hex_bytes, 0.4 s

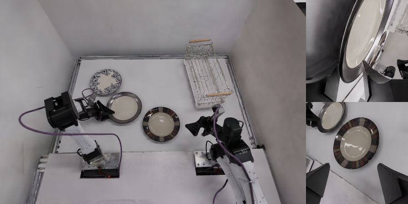R 209 790 312, -61 36 70, 76 52 39, 86. L -256 942 439, 73 51 45, 43 -86 29, 36. Camera 976, 0 87 48, 100 0 0

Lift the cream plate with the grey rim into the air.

8008008008008008000008067F680280080080095E
